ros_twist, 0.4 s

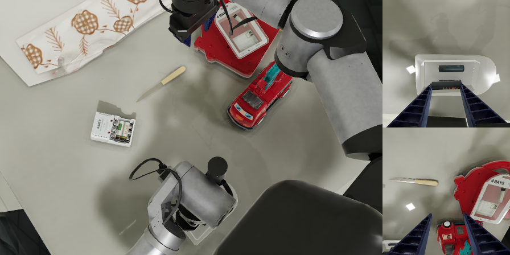R 486 -350 159, 0 0 -100, -8 -100 0, 56. L 210 -51 48, 0 -1 -100, -5 -100 1, 50. Camera 168 32 1081, 18 -21 -96, -75 -66 0

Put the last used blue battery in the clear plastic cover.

right_twist: {linear: {x: 0.000, y: 0.000, z: 0.000}, angular: {x: 0.00, y: 0.00, z: 0.00}}
right_gripper: {position: 0.055}
left_twist: {linear: {x: -0.007, y: -0.012, z: -0.004}, angular: {x: 0.00, y: -0.01, z: -0.02}}
left_gripper: {position: 0.039}
